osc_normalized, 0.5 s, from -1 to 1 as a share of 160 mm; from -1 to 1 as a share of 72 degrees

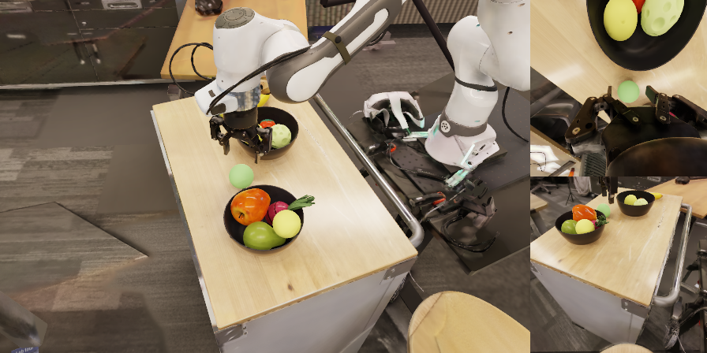R 654 -45 72, 2 0 -100, -74 67 -2, 75. Camera 843 557 728, -25 -60 -76, -92 38 0

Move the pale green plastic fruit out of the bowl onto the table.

[-0.263, -0.169, 0.059, -0.016, 0.007, -0.486, -0.92]
